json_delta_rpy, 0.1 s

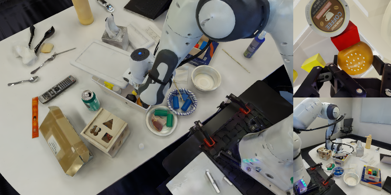R 487 148 11, -7 4 -100, -88 46 8, 71. Camera 151 400 896, 35 -28 -89, -63 -78 0

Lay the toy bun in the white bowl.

{"arm": {"position": {"x": -1.0, "y": 0.6, "z": 4.5}, "grip": 0.35}}
